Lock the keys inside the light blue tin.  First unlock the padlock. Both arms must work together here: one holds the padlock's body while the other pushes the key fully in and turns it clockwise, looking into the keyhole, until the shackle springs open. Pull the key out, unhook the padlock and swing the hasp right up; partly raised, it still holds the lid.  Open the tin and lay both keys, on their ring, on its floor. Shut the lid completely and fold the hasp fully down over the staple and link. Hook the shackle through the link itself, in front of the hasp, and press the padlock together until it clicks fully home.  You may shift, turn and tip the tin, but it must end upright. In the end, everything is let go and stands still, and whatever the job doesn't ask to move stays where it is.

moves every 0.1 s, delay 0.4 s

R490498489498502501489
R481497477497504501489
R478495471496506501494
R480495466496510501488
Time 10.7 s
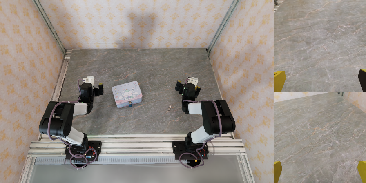C560 R579719390529540587595503467093 L423720392491548587600507507093

R485500463494513501488
R489505462493514501494
R491507461493515501487
R491507461494517500487
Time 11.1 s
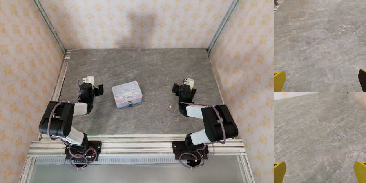C560 R571718385527542587595503469080 L423720392491548587600507507093

R491504465495516500493
R490502467496517500483
R493504469496518500484
R495508470496518499492
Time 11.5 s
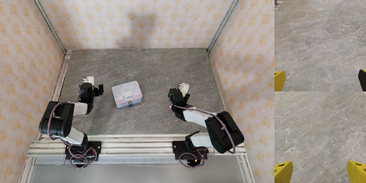C560 R562720375530549582593503464062 L423720392491548587600507507093

R504507475497515497500
R508507480498514497485
R509506486500512496485
R505506490500510496493
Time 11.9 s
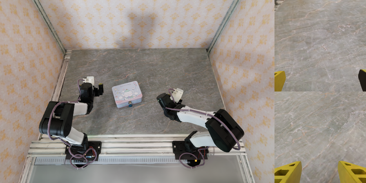C560 R553722366534556576590503457043 L423720392491548587600507507093

R504504492501508496500
R504501493501507496500
R504499495501506496500
R504499495501505496500
